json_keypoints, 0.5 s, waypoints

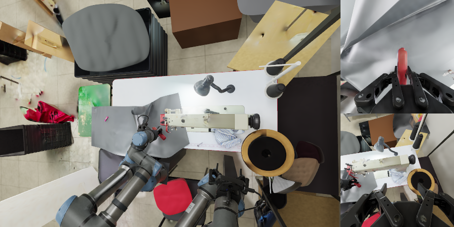R 266 -191 415, 47 -1 -88, -2 -100 0, 88. L 287 281 29, 0 0 -100, 85 -52 0, 31. Camera 484 -134 1175, -3 29 -96, 14 -95 -29
{"right": {"points": [209.6, -190.6, 520.2, 267.5, -137.5, 414.8, 265.3, -245.0, 414.3]}, "left": {"points": [287.5, 281.5, 148.9, 308.7, 267.9, 28.9, 265.6, 294.3, 29.0]}}

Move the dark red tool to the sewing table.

{"left": {"points": [283.5, 315.1, 241.3, 293.0, 312.7, 121.3, 273.5, 317.4, 121.3]}}
